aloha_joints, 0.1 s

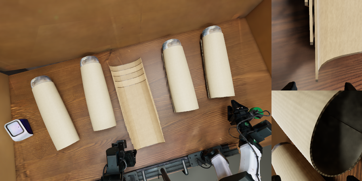R joints -63 69 26 -5 -48 51, 237 -437 128, 87 -7 -48, -48 5 -88, 51. L joints -11 49 29 -52 26 -17, 146 143 95, 18 -49 -85, 0 -87 50, 34. Camera 313 70 1034, 15 -4 -99, -28 -96 0
[-0.189, 0.854, 0.500, -0.910, 0.457, -0.290, 0.33, -1.099, 1.199, 0.450, -0.084, -0.844, 0.892, 0.50]

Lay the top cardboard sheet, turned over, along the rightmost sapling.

[-0.289, 0.829, 0.414, -0.808, 0.423, -0.392, 0.33, -1.099, 1.199, 0.451, -0.085, -0.844, 0.892, 0.50]
